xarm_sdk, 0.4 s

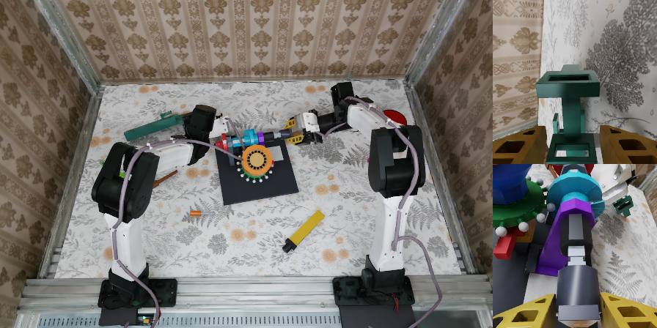R 431 -110 114, 3 91 -42, 90 16 40, 28. L 498 181 81, 80 21 -57, -53 -21 -82, 35. Camera -161 0 965, 50 2 -87, 0 -100 -2
right.set_servo_cartesian([431.1, -109.8, 114.4, 136.3, -54.3, 137.7])
right.set_gripper_position(253)
left.set_servo_cartesian([498.0, 180.9, 81.1, -124.6, -3.6, -73.0])
left.set_gripper_position(316)

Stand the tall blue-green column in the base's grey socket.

right.set_servo_cartesian([425.9, -95.7, 115.5, 136.2, -54.7, 138.3])
right.set_gripper_position(227)
left.set_gripper_position(305)
